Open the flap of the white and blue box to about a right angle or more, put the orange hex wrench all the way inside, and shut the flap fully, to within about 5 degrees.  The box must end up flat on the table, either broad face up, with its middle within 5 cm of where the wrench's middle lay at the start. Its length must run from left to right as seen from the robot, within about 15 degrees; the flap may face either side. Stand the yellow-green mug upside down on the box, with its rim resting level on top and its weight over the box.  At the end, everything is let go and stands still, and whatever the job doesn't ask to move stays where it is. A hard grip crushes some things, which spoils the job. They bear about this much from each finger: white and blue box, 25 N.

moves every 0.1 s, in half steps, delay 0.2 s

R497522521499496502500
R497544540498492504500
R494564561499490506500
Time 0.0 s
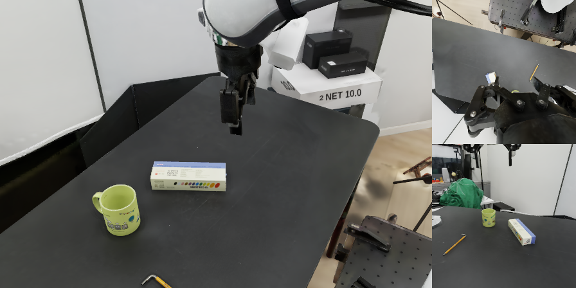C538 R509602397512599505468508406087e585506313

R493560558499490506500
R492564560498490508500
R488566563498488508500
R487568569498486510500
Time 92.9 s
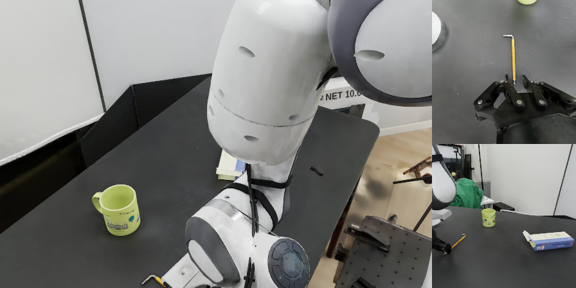C538 R487684347463588528564502577040e532520326

R492512507504496497500
R495512506
R497510505
R499506502
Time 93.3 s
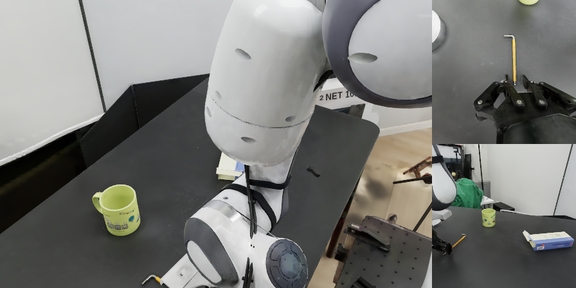C538 R486684348462588529563501578040e531521327

hold
hold
hold
hold
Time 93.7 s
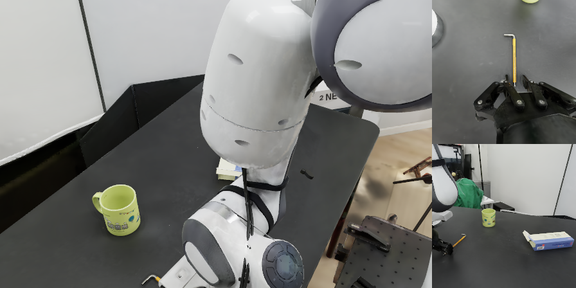C538 R486686348463588529562500578040e530522327

hold
hold
hold
hold
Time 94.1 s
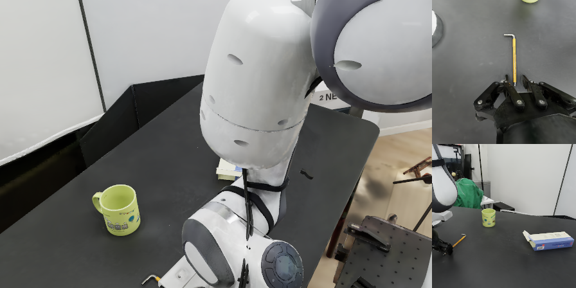C538 R486686348463588529562500578040e530522327

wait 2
R500496500500500500460
R500496500500500500460
R500496500500500500463
R502498501500500500472
R504494500500500500481
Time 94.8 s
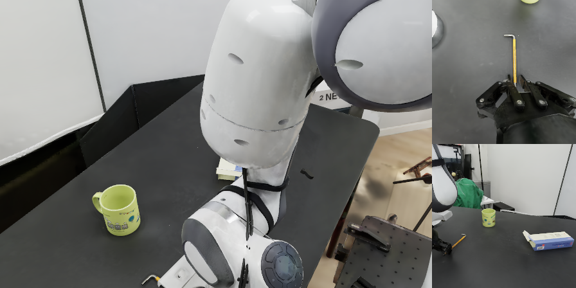C538 R486685348463588529562500578023e530522327

R504494500498500499490
R504494500498500499493
R504494500498500499494
R504494500498500499494
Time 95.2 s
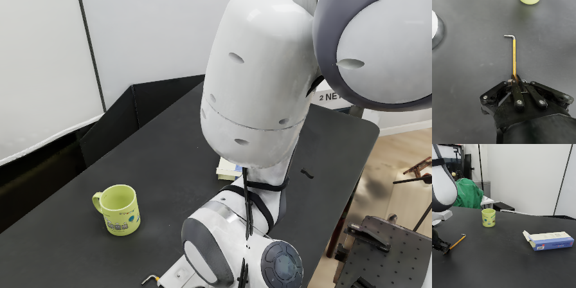C538 R486685348463588529563500578006e530522327

R504494500
R504494500
R507496499
R507496499
R510472511501510498494
R510450525501522498494
R515452549500534500494
R515460562502542501494
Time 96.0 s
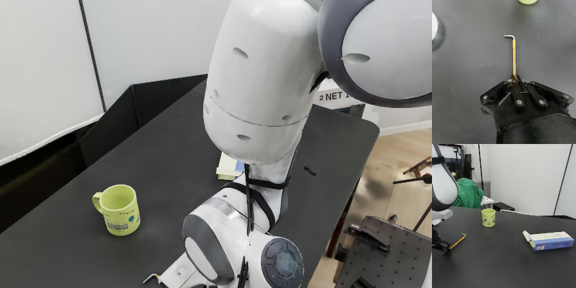C538 R487684349465589530565500576006e532521327

R521478569502546501494
R523492573503548499494
R523502573501548498494
R523504573501548498494
